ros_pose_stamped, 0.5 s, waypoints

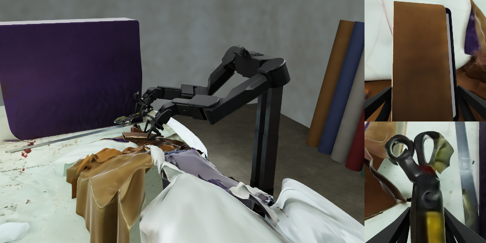R 560 -412 97, 64 22 -73, 31 -95 -1, 42. L 601 -47 107, 64 -9 -76, -10 -99 4, 85. Camera 1047 1677 831, -33 -88 -34, -94 35 0
right_pose: {position: {x: 0.5599, y: -0.4125, z: 0.0969}, orientation: {x: -0.920, y: -0.142, z: -0.359, w: 0.062}}
right_gripper: {position: 0.0422}
left_pose: {position: {x: 0.6008, y: -0.0467, z: 0.1074}, orientation: {x: 0.937, y: -0.038, z: 0.345, w: 0.036}}
left_gripper: {position: 0.0853}

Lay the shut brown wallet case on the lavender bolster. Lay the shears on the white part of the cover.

right_pose: {position: {x: 0.6500, y: -0.2281, z: 0.1465}, orientation: {x: -0.901, y: -0.107, z: -0.417, w: 0.054}}
right_gripper: {position: 0.0000}
left_pose: {position: {x: 0.5352, y: 0.1189, z: 0.1897}, orientation: {x: 0.916, y: -0.017, z: 0.400, w: 0.006}}
left_gripper: {position: 0.0440}
